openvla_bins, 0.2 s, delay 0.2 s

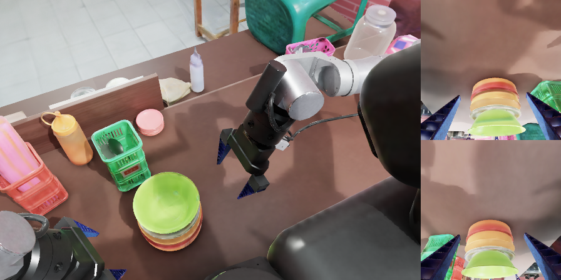R 49 93 759, -32 67 67, 44 73 -52, 103. L -215 237 657, 27 33 91, -69 -59 42, 103. Camera 783, 0 -58 -81

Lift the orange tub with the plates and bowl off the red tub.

126 131 129 128 128 128 255 130 128 131 128 128 128 255
